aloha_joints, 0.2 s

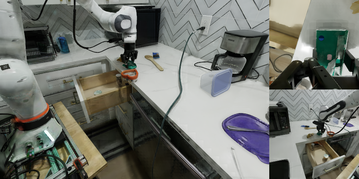R joints 1 13 4 -116 0 129 89, 583 50 23, -2 1 -100, 100 9 -2, 50. Camera 37 -609 404, 55 62 -56, 74 -67 -1
[0.013, 0.230, 0.071, -2.027, 0.007, 2.249, 1.550, 0.57]

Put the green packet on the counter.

[0.013, 0.257, 0.065, -2.023, -0.007, 2.292, 1.556, 0.56]
